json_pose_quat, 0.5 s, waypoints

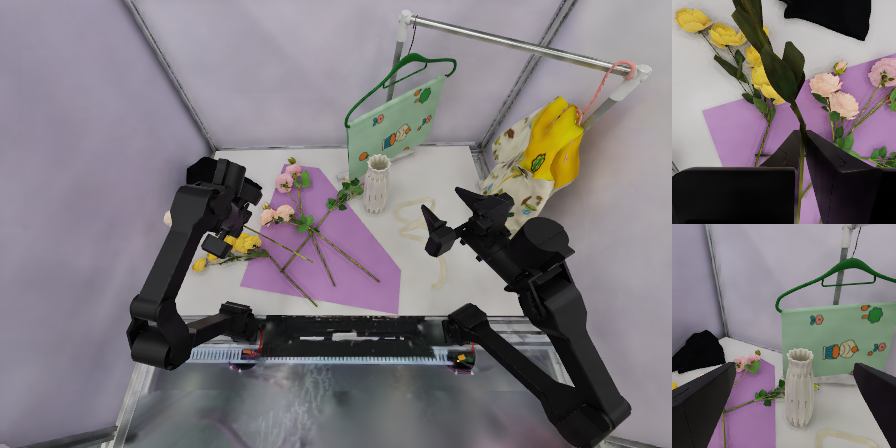R 204 -191 391, 86 49 -11, 50 -87 -1, 86. L 239 293 239, 34 15 -93, 86 -44 25, 2. Camera -110 13 855, 49 3 -87, 1 -100 -3
{"right": {"position": [0.204, -0.191, 0.391], "rotation": [0.175, -0.722, -0.187, -0.642], "gripper": 0.086}, "left": {"position": [0.239, 0.293, 0.239], "rotation": [0.030, 0.827, 0.528, 0.189], "gripper": 0.002}}

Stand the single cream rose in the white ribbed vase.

{"left": {"position": [0.309, 0.178, 0.329], "rotation": [0.190, 0.870, 0.321, 0.324], "gripper": 0.000}}
